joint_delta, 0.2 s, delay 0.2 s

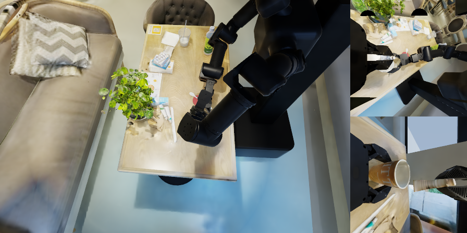R joints -35 -4 80 -80 -31 13 6, 306 345 54, 14 91 -38, 99 -15 0, 81. L joints 33 144 -30 -88 56 -68 -39, 324 333 230, -10 -59 -80, -92 37 -16, 15. Camera 403 828 1114, 4 -46 -89, -100 -7 -1

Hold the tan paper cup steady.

R490498514502484493490497 L570457503499677512337485
